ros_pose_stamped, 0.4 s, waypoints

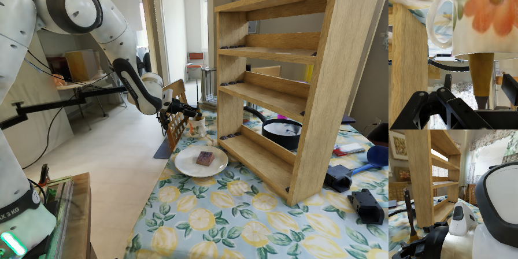R 676 327 131, 90 -11 -41, 12 99 1, 63. Camera 297 -529 490, 34 83 -43, 91 -40 -5
pose: {position: {x: 0.6762, y: 0.3272, z: 0.1313}, orientation: {x: 0.053, y: 0.839, z: -0.031, w: 0.541}}
gripper: {position: 0.0630}

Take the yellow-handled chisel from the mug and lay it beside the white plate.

pose: {position: {x: 0.6818, y: 0.3312, z: 0.1260}, orientation: {x: 0.043, y: 0.846, z: -0.027, w: 0.530}}
gripper: {position: 0.0179}
